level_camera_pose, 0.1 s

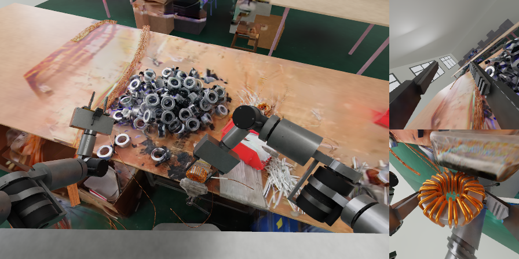R 36 654 289, -57 76 -31, 82 50 -28, 78. L -379 558 584, 9 -36 93, 72 66 19, 46. Base. Camera 809, 3 80 60, 100 -4 0
R509663322443576469582550472078 L405639396509464593572566519046 B500500500

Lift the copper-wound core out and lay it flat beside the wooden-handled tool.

R509664322443576469582550472078 L405639396509464593572566519045
